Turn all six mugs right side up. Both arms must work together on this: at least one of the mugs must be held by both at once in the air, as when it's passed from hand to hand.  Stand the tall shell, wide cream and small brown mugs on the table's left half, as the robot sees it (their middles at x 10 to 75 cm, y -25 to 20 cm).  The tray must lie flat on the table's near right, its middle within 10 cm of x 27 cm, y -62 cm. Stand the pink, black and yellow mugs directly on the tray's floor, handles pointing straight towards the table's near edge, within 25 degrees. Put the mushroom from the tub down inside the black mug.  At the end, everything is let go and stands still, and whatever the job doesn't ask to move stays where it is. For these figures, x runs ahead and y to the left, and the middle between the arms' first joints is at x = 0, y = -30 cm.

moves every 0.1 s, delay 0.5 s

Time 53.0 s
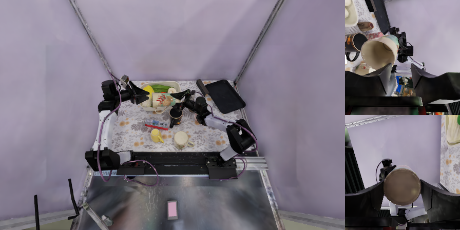C560 R492670382418497557488598487079 L460650374584517551526404489047

R500506501
R500506501
R500506501
R500506501
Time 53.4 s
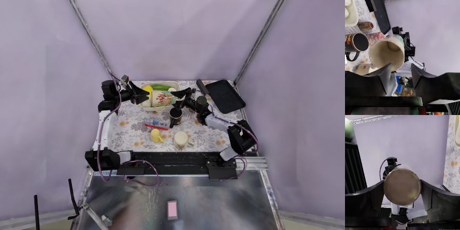C560 R492666381418492557485598492079 L460650374584517551526404490047

R500506501
R500506501
R500505501
R500504501
R500503501
R500502501
hold
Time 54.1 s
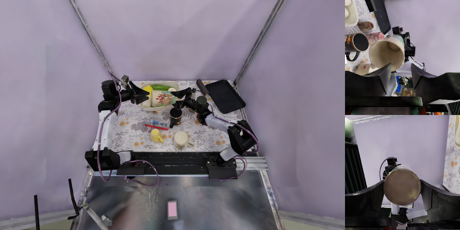C560 R492666381418492557485599492079 L460650374584517551526404490047

hold
L509502503500501500500
L516503506
L516503507
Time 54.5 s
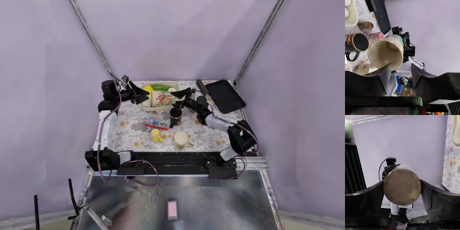C560 R492666381418493557486599491079 L460650374584517551526404490047

L514502509
L511502509
L512501508
L512501507
L507500507
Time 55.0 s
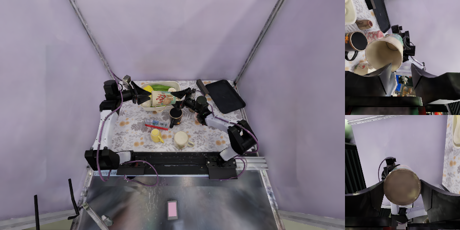C560 R492666381418493557486599491079 L462651373585518549526404490047

L506500507503498500500
L506501507
L508501506
L508501506
